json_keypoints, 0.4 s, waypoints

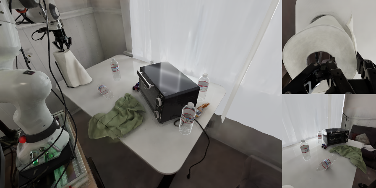R 265 608 273, -2 1 -100, 94 33 -1, 37. Camera 154 -572 635, 42 66 -62, 81 -58 -7
{"arm": {"points": [267.3, 606.4, 393.0, 237.9, 598.5, 273.4, 291.9, 617.4, 272.6]}}

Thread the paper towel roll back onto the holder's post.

{"arm": {"points": [264.1, 600.8, 390.9, 250.8, 598.2, 271.2, 269.8, 604.8, 270.6]}}
